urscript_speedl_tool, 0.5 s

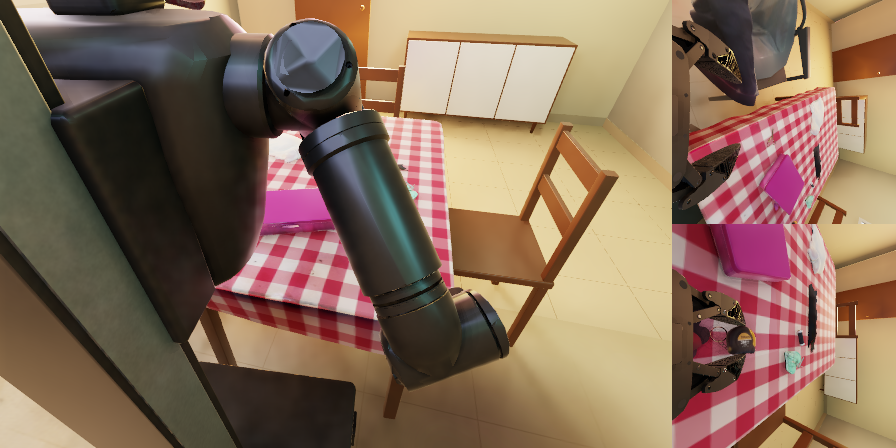R 121 585 734, 18 51 84, 98 -1 -20, 47. L -632 429 712, 45 57 69, 85 -4 -52, 92. Camera 631, 0 63 78, 100 0 0

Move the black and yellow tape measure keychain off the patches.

speedl(in_tool([0.014, 0.065, 0.074, 0.48, -0.02, -0.34]), a=5) # right
rq_move(250) # right
speedl(in_tool([0.000, 0.000, 0.000, 0.00, 0.00, 0.00]), a=5) # left
rq_move(0) # left
